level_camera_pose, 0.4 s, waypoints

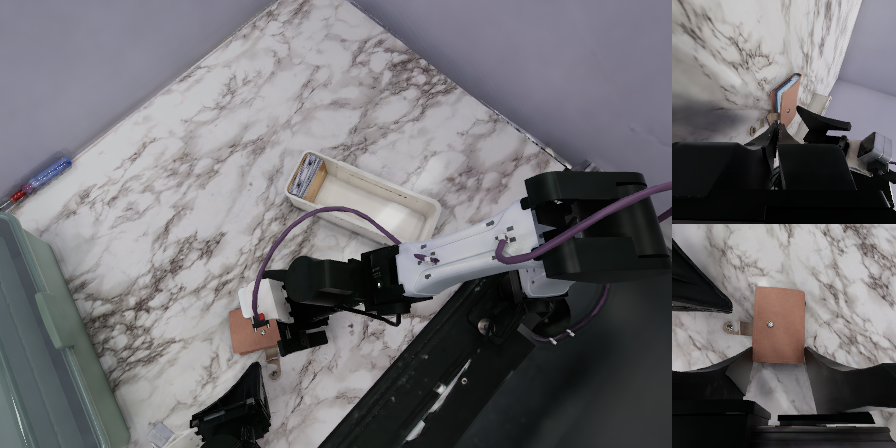R -88 721 68, -75 62 -22, -29 0 96, 74. L -135 706 -21, -26 58 78, -18 -82 55, 0. Camera 752, 0 95 31, 100 0 0
R478680267425562478471500596074 L466677245474558578482418555000

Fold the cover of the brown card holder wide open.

R478679268427561471471510595071 L466677245474558577482418555000
